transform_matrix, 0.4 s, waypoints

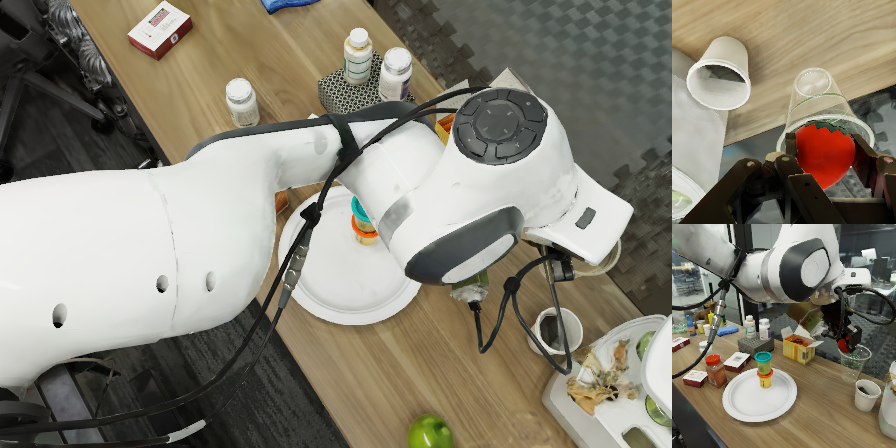R 836 -146 151, 40 -20 -89, 47 88 1, 38. Camera 468 -210 833, 20 32 -93, 84 -54 0
matrix: -0.787 0.469 0.401 0.836 0.425 0.883 -0.199 -0.146 -0.448 0.014 -0.894 0.151; gripper: 0.038

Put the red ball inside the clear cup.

matrix: -0.802 0.396 0.447 0.867 0.346 0.918 -0.193 -0.150 -0.487 0.000 -0.874 0.153; gripper: 0.000
